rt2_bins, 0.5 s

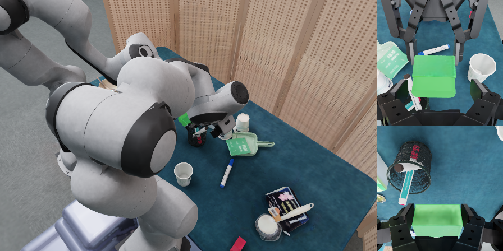R 333 -42 208, -4 53 -85, -100 -7 0, 57. L 321 21 225, 5 -74 -67, -100 -8 1, 78. Camera -122 -538 1010, 41 48 -77, 76 -65 0

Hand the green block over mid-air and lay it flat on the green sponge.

0 128 128 128 128 128 128 120 128 121 122 128 128 128 21
